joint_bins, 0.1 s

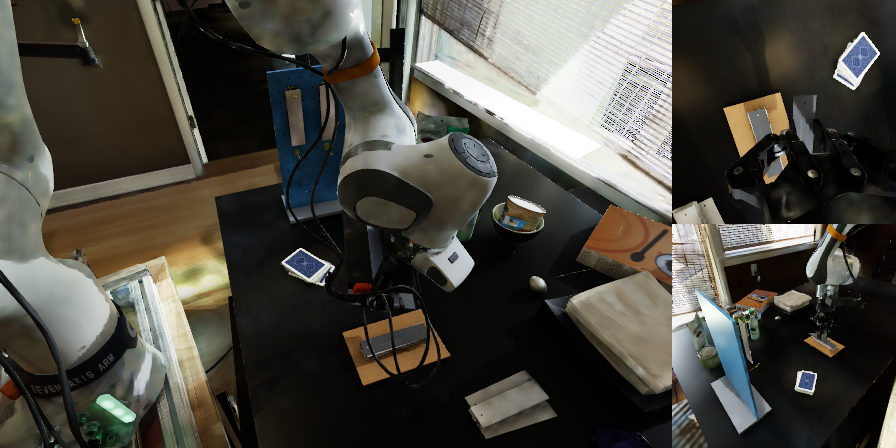R joints -10 19 -4 -138 26 142 -9, 424 -64 92, -15 29 -94, 46 87 20, 30. Camera 160 -400 626, 37 66 -65, 86 -51 -2

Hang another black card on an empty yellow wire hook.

127 129 130 131 135 119 131 0
